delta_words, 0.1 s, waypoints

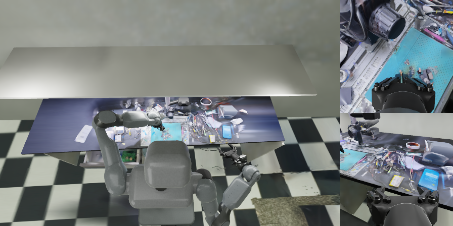R 406 1270 378, -31 59 74, 92 0 39, 89. L -61 1335 555, 23 96 16, 57 0 -82, 6. Camera 1355, -1 88 47, 100 1 0

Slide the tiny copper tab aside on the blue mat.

L left 3 down 5 away 3 cw 4 tipleft 1 open 13
